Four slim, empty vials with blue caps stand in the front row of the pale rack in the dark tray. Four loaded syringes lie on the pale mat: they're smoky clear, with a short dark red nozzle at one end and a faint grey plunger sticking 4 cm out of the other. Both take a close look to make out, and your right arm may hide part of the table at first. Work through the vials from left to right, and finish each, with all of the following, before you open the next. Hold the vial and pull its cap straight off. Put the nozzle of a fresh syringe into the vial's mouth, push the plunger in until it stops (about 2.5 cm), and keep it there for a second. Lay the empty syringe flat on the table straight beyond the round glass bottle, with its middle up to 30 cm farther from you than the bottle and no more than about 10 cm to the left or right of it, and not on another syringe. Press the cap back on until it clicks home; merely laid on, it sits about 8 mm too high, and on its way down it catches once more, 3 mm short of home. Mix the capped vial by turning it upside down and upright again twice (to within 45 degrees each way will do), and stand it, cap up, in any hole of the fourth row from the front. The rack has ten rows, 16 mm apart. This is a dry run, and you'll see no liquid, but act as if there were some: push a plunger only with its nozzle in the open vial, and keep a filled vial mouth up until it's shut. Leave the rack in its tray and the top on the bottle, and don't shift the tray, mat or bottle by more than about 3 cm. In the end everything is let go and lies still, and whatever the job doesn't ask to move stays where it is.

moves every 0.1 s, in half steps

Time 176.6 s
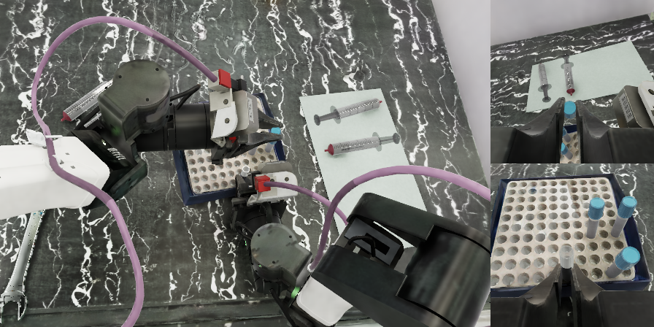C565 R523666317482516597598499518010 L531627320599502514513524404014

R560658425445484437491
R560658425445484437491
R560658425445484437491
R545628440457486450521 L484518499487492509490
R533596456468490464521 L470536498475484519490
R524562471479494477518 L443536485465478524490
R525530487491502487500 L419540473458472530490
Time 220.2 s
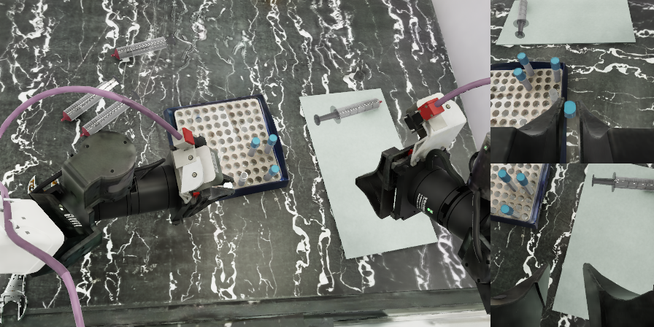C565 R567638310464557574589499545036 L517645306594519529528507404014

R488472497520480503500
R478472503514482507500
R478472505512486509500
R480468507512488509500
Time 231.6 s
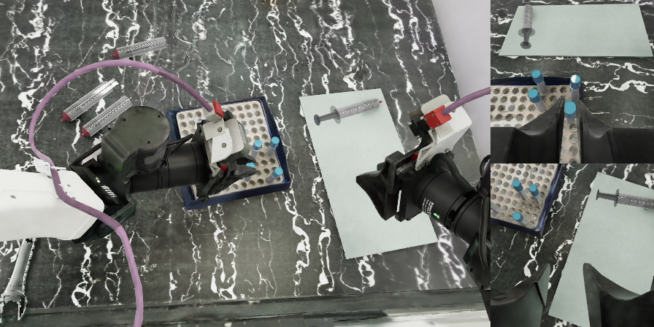C565 R565635310457551574586497552036 L525647316594518528528504404014

L500464508506500494490
L500464508506500494490
L500464508506500494490
L500464508506500494490
L500466508506500494490
L502474506504500496490
L502486504
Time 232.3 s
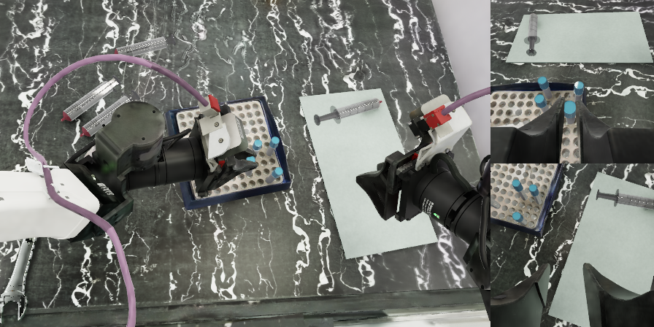C565 R565635310457551574586497552036 L525643317594515529528506404014

L504496502
hold
hold
hold
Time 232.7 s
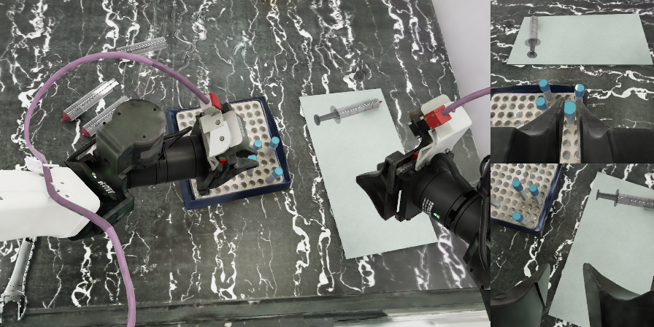C565 R565635310457551574586497552036 L525643317595515529528506404014

L498494494496502500490
L497488486492504500490
L490482459464510502490
L484478435436514506490
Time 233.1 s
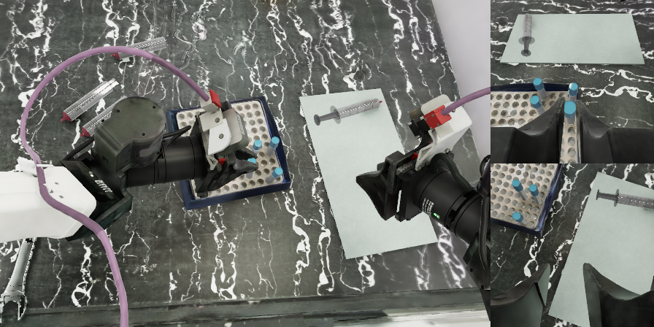C565 R565635310457551574586497552036 L525641314595518525526499403014

L483442441400516504490
L485416453372516503490
L486408461347514508490
L483420453329514513490
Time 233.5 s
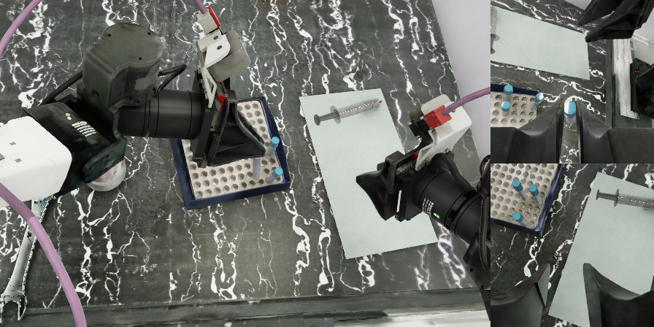C565 R565635310457551574586497552036 L524622313597522509519454413014

L480448425314514524490
L481470411306516531490
L483490407301514541490
L483490413301512547490
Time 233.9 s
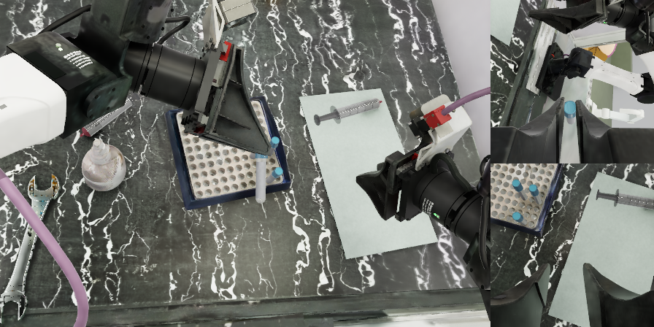C565 R565635310457551574586497552036 L522611304595527483522407471014

L484480421305510551490
L486470427307508553490
L490464433315510554490
L495462438321510554490
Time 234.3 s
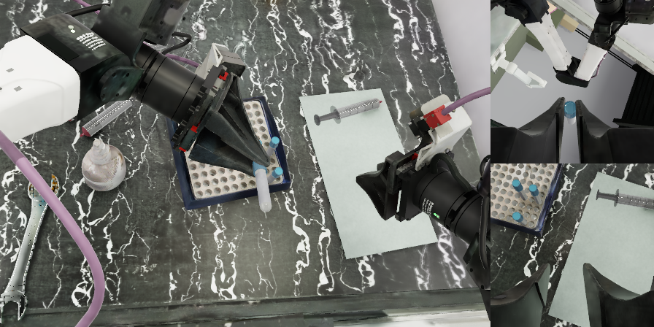C565 R565635310457551574586497552036 L520605294589522460541422547014

L497472438345514551490
L498486434365516547490
L492504433412520529490
L485512437455518510490
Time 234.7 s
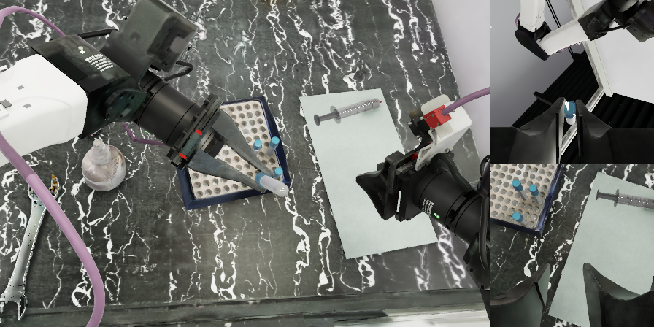C565 R565635310457551574586497552036 L520602287584512447553465577014

L481508449517518475490
L475518451557520451490
L475528453596522427490
L475540453619524412490
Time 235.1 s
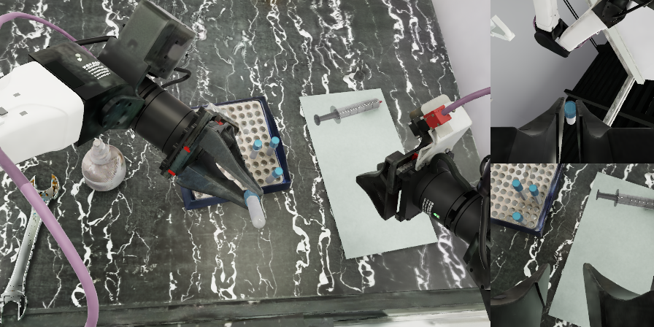C565 R565635310457551574586497552036 L517603283583511445548436560014

L478550459634524403490
L482556465640526400490
L489562475646526396490
L493564482648526394490
